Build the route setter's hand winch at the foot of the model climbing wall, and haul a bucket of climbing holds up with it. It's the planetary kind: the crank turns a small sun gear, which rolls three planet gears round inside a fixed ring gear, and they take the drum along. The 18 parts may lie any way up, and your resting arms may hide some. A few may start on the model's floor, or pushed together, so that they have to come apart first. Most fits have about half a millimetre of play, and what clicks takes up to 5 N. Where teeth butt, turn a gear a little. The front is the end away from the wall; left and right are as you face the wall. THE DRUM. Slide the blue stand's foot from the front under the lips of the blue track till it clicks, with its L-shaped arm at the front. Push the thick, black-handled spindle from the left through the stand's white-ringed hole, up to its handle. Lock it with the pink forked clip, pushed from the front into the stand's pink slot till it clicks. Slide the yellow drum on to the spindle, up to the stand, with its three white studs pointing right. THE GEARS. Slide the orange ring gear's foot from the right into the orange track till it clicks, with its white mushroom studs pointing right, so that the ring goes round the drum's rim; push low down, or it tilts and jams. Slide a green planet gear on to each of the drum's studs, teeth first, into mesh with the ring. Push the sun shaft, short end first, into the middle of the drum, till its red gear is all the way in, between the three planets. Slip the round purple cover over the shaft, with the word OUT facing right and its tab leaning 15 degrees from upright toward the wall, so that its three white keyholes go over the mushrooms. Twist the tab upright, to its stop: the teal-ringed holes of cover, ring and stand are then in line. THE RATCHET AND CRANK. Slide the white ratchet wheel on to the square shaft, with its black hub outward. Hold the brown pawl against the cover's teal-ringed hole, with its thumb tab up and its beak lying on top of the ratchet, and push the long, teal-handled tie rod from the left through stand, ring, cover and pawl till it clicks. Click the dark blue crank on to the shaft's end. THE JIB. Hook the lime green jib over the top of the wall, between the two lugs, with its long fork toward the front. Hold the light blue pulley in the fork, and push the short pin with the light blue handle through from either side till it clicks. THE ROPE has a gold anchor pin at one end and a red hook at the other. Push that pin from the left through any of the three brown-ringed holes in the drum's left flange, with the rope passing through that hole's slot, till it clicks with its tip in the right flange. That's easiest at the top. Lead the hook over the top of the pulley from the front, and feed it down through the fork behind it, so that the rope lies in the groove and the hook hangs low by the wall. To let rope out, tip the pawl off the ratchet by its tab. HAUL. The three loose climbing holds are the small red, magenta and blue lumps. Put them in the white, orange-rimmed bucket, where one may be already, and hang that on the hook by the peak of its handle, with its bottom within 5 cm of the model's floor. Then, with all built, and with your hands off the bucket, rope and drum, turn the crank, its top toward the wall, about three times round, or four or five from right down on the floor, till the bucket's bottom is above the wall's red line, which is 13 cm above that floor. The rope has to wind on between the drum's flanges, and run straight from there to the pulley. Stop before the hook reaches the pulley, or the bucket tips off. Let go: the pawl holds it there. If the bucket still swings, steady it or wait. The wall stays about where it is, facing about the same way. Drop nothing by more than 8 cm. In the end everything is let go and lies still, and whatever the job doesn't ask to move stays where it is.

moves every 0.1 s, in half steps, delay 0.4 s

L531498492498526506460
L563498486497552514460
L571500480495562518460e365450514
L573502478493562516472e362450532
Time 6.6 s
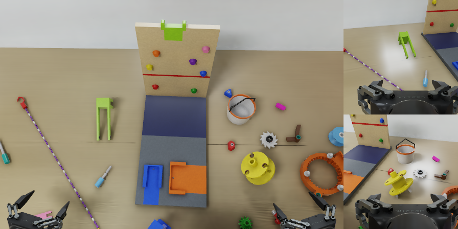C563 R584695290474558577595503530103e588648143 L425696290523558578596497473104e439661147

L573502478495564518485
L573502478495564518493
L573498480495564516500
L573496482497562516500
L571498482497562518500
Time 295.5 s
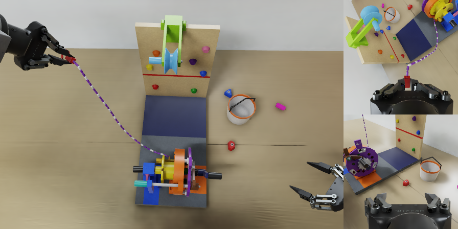C563 R587683301440558555567499574081e640578194 L452627350542583537453555431013e377580244

L617494461521524453490
L619506461523524453490
L592526465514520465490
L566536474508514474490e503540522
L547528483507510480490e503536520
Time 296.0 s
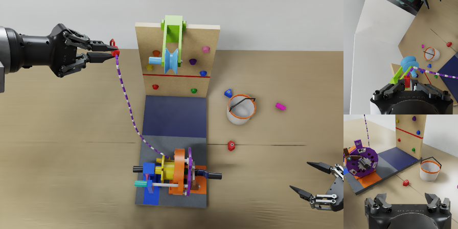C563 R587683301440558555567499574081e640578194 L481613343579547540472585455013e372591239

L537528484505508484490
L540524508507508484490
L544530529507508482490
L527518550503504490490
L505500558
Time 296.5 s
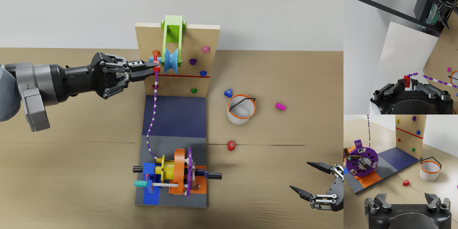C563 R587683301440558555567499574081e640578194 L500618337593518533492595469013e373600243

L496486540e511510523
L497492516e504512506
hold
hold
hold
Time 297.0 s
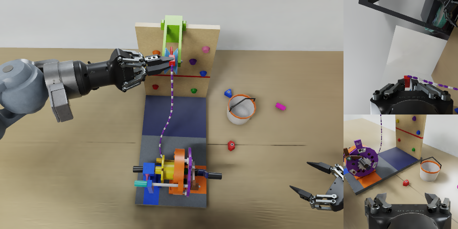C563 R587683301440558555567499574081e640578194 L507621345595509529499596473013e377602254

hold
L501498518496500500490
L502496536494500500490
L501494546492500500490
L497492550490498501490
L497492544480498501490e518504527
L498492538470498500490e518504527
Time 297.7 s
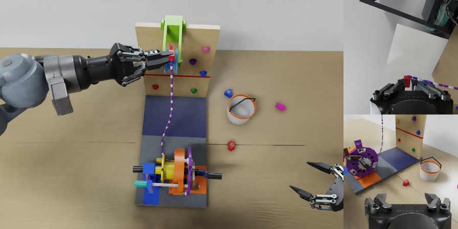C563 R587683301440558555567499574081e640578194 L507621348595510529499596471013e379603256

L498492528466498500490
L499492520466500502490
L499490514466500502490
L497494514466498502490e515502519
L497494512466498500490e515506519
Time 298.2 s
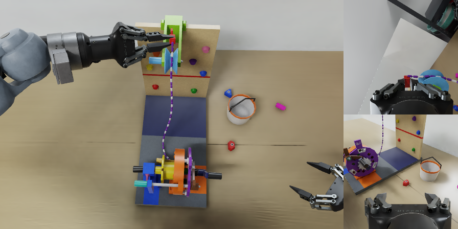C563 R587683301440558555567499574081e640578194 L507620358595516527499588453013e383602264

L501492512466500498490
L501498512466500502490
L499494514466500502490
L497494512464500500490
L497498514464498500490
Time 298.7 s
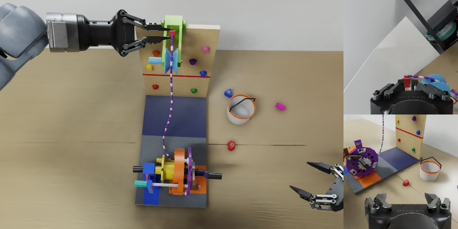C563 R587683301440558555567499574081e640578194 L507619361595525520498568427013e387601269

L499500514466498502490
L501500512466498502490e526508528
L499508512466498500490e527516526
L499516512466500498490
L499528510472500500490
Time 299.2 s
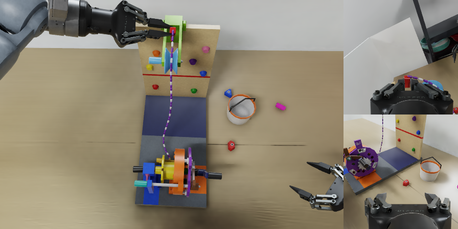C563 R587683301440558555567499574081e640578194 L507619363594531510497539408013e393599275

L500528508482498501490
L498518504490498501490
L500514502492500500490
L502514500492500500490
L500520500492500500490
